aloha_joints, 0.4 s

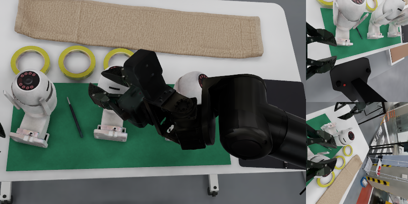R joints -55 -53 65 -133 -87 38 -34, 432 13 233, 57 60 -57, 71 -70 -3, 33. L joints -35 79 -55 -114 18 9 -63, 327 244 109, -11 -51 -85, -98 20 1, 33. Camera 152 -3 851, 35 -15 -93, -5 -99 14
[-0.618, 1.376, -0.952, -1.989, 0.310, 0.158, -1.102, 0.34, -0.959, -0.933, 1.137, -2.313, -1.514, 0.655, -0.588, 0.34]

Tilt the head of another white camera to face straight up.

[-0.619, 1.400, -0.944, -2.191, 0.345, 0.333, -1.037, 0.35, -0.961, -1.025, 1.122, -2.309, -1.474, 0.644, -0.456, 0.34]
